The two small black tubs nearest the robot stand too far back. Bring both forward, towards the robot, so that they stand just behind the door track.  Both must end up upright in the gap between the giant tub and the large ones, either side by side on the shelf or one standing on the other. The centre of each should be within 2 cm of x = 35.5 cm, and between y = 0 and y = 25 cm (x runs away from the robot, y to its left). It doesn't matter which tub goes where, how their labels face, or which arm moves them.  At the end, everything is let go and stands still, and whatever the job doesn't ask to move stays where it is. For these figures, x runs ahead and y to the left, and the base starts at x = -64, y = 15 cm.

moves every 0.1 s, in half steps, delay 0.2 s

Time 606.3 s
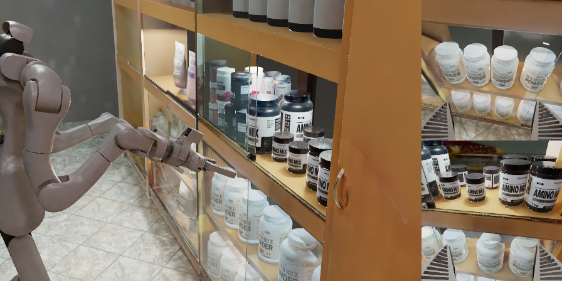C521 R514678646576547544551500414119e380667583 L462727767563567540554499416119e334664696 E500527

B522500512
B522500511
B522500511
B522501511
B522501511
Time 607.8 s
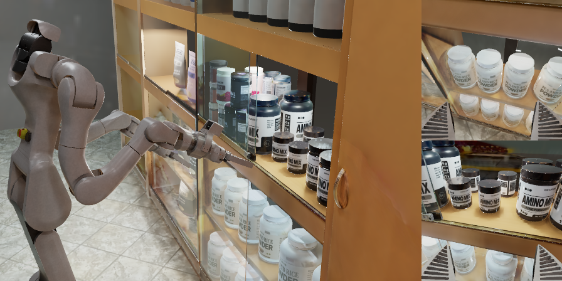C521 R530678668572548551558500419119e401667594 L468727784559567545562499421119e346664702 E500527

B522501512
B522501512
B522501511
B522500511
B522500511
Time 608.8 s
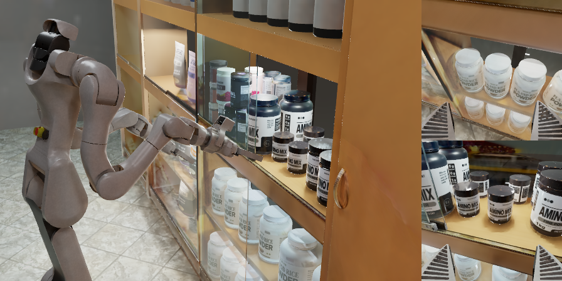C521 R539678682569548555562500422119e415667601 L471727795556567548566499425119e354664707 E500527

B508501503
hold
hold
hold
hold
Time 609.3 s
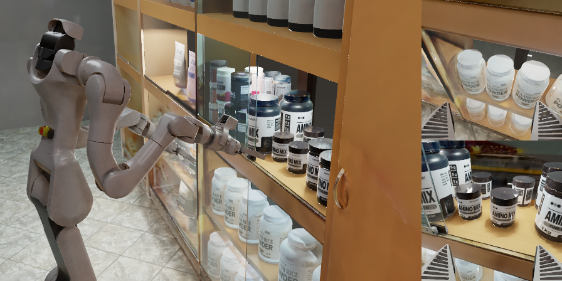C521 R541678686568548556563500423119e418667604 L472727798556567549567499425119e356664708 E500527

R522502512
R542502522499500501500
R563496532
R570492536499500501500
R564490533
R565488532499500501500
R568492534
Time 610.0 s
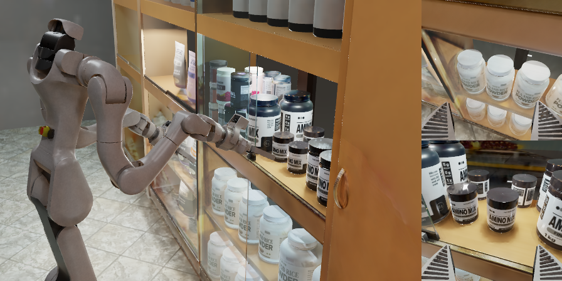C521 R552680691567550555563500423119e430666611 L472727798556567549567499425119e356664708 E500527

R565490532499500501500
R560488532
R556488531499498501500
R548488530
R538486526
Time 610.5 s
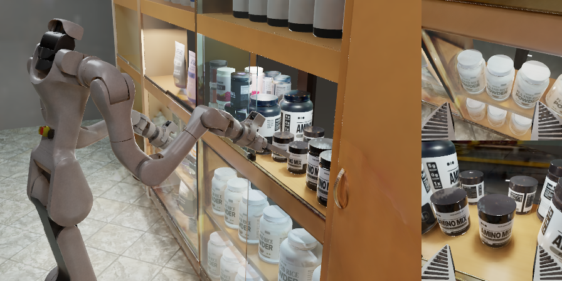C521 R566681697566553553563500422119e444664618 L472727798556567549567499425119e356664708 E500527

R524490521
R520490520
R518490519500498500500
R518490516
R515490513
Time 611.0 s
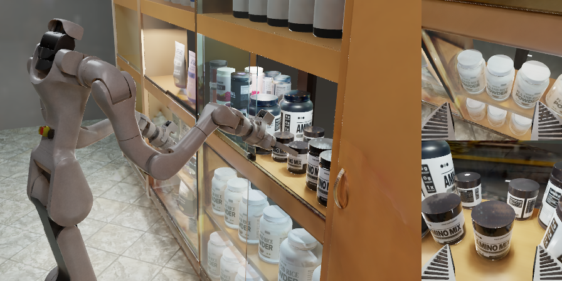C521 R575681701565554553563500423119e452660623 L472727798556567549567499425119e356664708 E500527

R509494514
R509492514
R509492514
R509490514
R508490512
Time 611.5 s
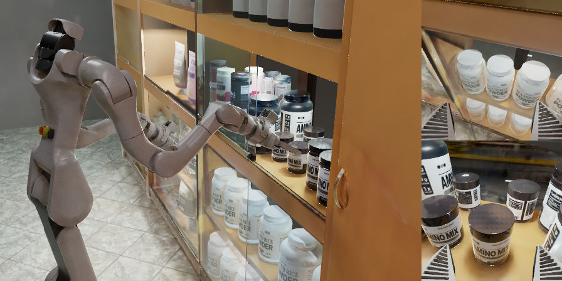C521 R578681702565555553563500423119e455659624 L472727798556567549567499425119e356664708 E500527

R506490511
R502492510
R499492510
R500492508e510496495
R500492508e510496495
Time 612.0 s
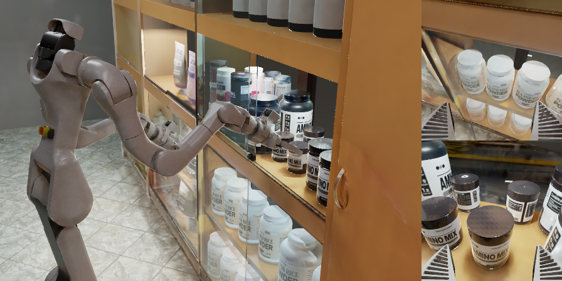C521 R579681703565555553563500423119e456658625 L472727798556567549567499425119e356664708 E500527

R504494501
R500496503
hold
hold
hold
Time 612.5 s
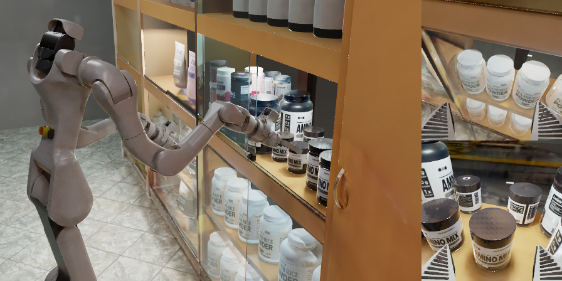C521 R579680704565554554564500423119e457658624 L472727798556567549567499425119e356664708 E500527

hold
hold
R518516516
R536532532
R537528528
R534520522
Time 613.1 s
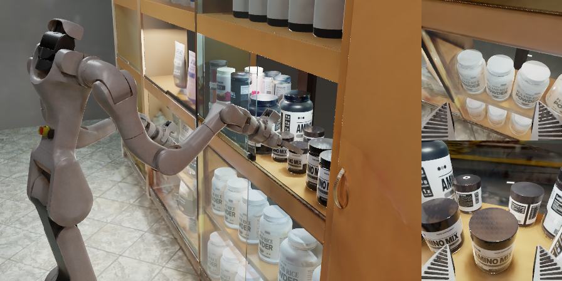C521 R581683707564554554564500423119e458658625 L472727798556567549567499425119e356664708 E500527

R531518520
R528518517
R522514514
R518510510
R515508511
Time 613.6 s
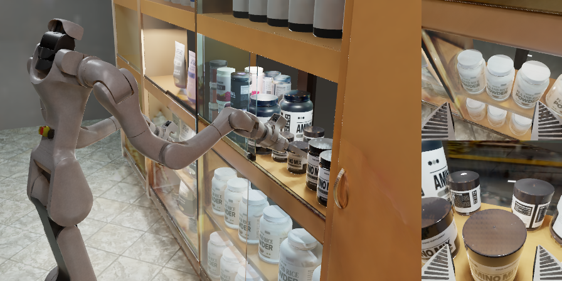C521 R588689713564554554564500423119e462654629 L472727798556567549567499425119e356664708 E500527

R510506507
R504502501497502500495
R501498499497502500495
R500500497499500501490
R501502496500500500490
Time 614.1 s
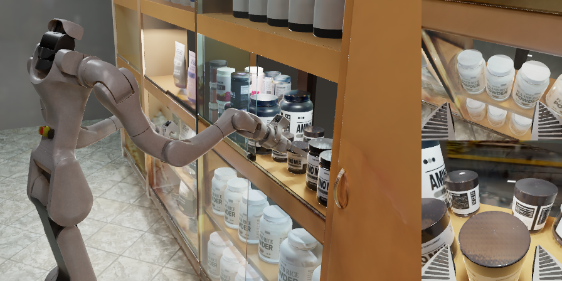C521 R591690715565554554564500423115e463653631 L472727798556567549567499425119e356664708 E500527

R501502496500500500490
R501502496500500500490
R500502497500500500490
R500502497500500500490
R500502497500500500490
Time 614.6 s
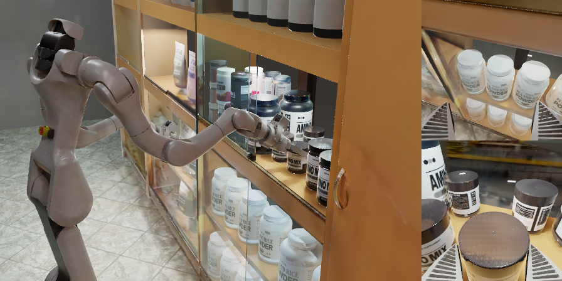C521 R591690715565554554564500423097e463653631 L472727798556567549567499425119e356664708 E500527

R500502497500500500490
R500502497500500500495
R500502497500500500495
R500490497500500500495
R500478497499500501505
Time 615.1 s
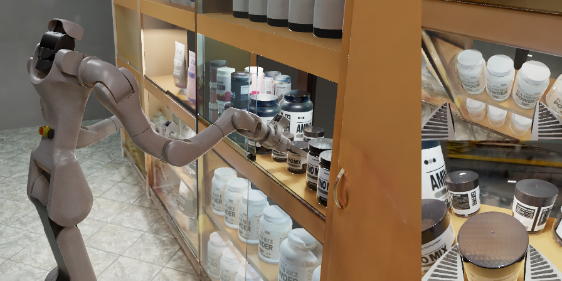C521 R591690715565554554564500423093e463653631 L472727798556567549567499425119e356664708 E500527

R500480500
R503482503
R503484505
R503484505
R503484505
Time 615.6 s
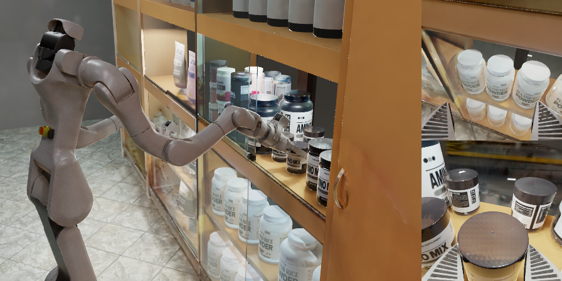C521 R590689714564556553564500423093e464652631 L472727798556567549567499425119e356664708 E500527

R503484505
R503488505
R502494504
R501496501
hold
hold
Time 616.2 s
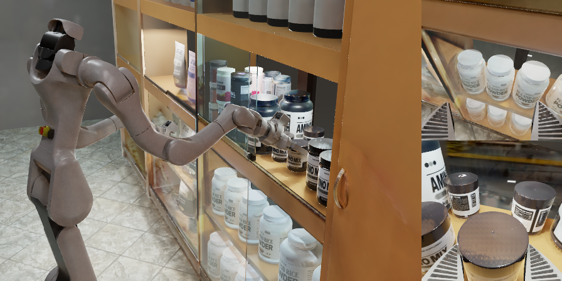C521 R591687714564555553564500423093e464652631 L472727798556567549567499425119e356664708 E500527

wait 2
R488500481
R477500460
R466510442500498500500
R464514441
R469516448499496501500
R479514470
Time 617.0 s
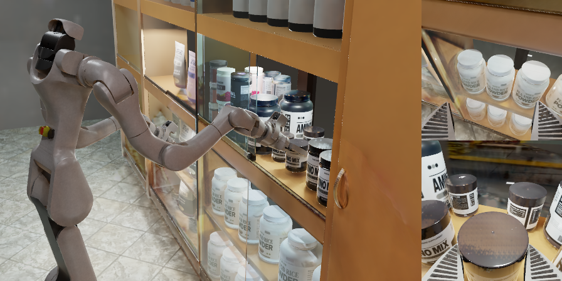C521 R587685707565553555565500424093e461655626 L472727798556567549567499426119e356664708 E500527

R484514473
R483512474
R482512473
R482512478
R486512480
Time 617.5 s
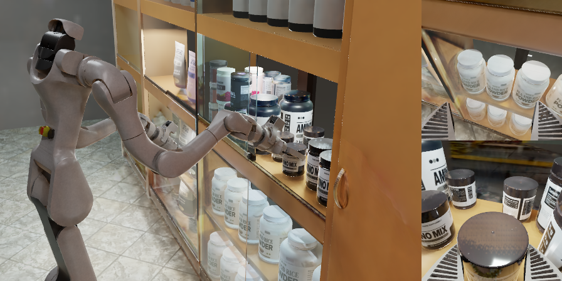C521 R584686701564554555566500425093e459659619 L472727798556567549567499426119e356664708 E500527

R488512484499498501500
R491510489
R494512492
R494514495
R496516496
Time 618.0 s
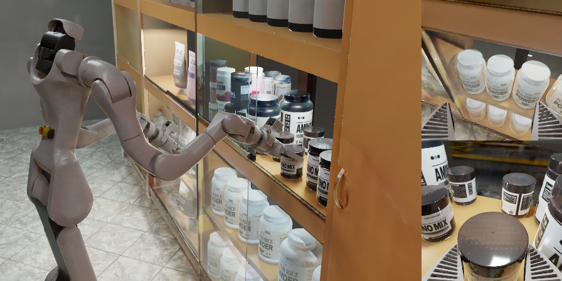C521 R581687697563554556566500425093e457660616 L472727798556567549567499426119e356664708 E500527

R497516497
R497514497
R496508499500500500519
R496506499500500500519
R494508497499500501513
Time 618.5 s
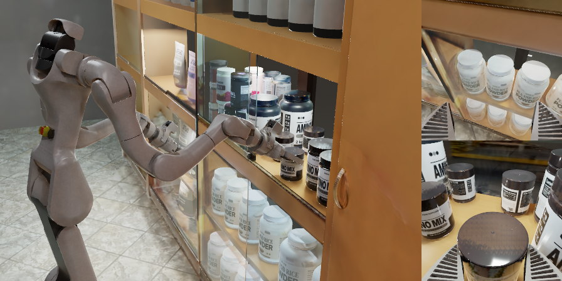C521 R581689697563554556566500425096e456660616 L472727798556567549567499426119e356664708 E500527

R496510496
R496510496
R496508496
R497506497
R497504497
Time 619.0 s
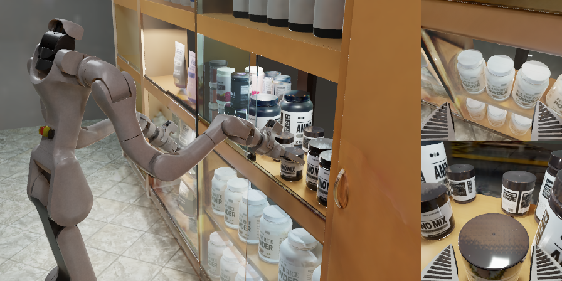C521 R581689697563554556566500425110e456660616 L472727798556567549567499426119e356664708 E500527

hold
hold
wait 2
R493472493
R488446486500498500500
R486428495501494499500
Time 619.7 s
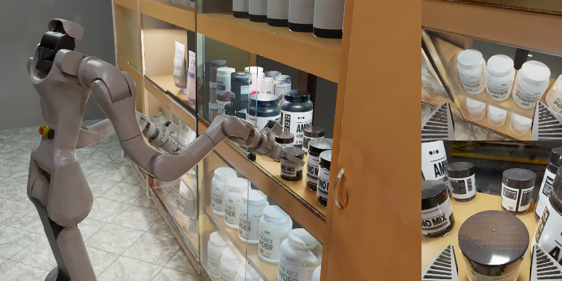C521 R581689696563555555566500425110e457660615 L472727798556567549567499426119e356664708 E500527

R486422509501488499500
R492432539501484499500
R497448557501482499500
R497470548501486499500
R500484548501488499500
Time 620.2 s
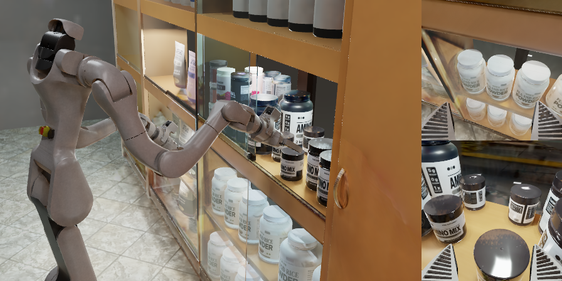C521 R577676699557555561573500431110e463657614 L472727798556567549567499426119e356664708 E500527

R495494568501484499500
R496494580503482500500
R497496575504486498500
R497498567503490497500
R493502558501492499500e514488515
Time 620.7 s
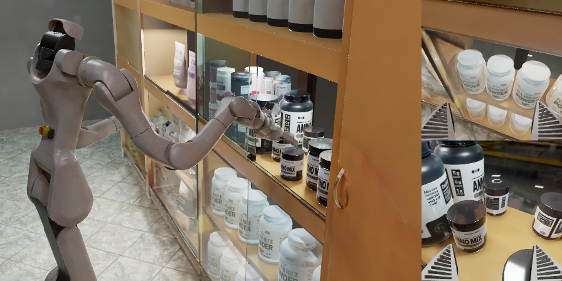C521 R575677714549556567581500441110e469653617 L472727798556567549567499426119e356664708 E500527

R495498547501492499500e515488511
R503494530
R499494526
R496496523
R496498523
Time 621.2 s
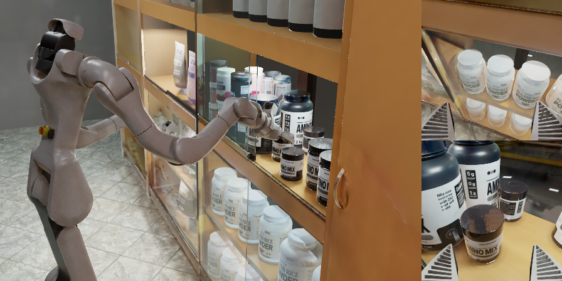C521 R573679725544555570584500446110e471651620 L472727798556567549567499426119e356664708 E500527

R498496520501498499500
R498496517
R501494514
R499494516
R501494514
